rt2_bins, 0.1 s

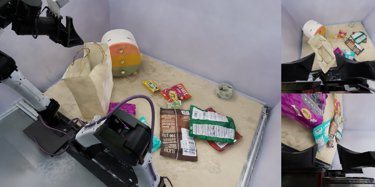R 118 -73 97, 91 -2 -41, 38 -31 87, 73. L 191 206 450, 92 -11 -39, -13 -99 -1, 73. Camera -184 -364 819, 56 39 -73, 58 -82 0

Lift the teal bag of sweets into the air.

0 127 130 127 127 128 129 46 128 128 128 128 128 128 45
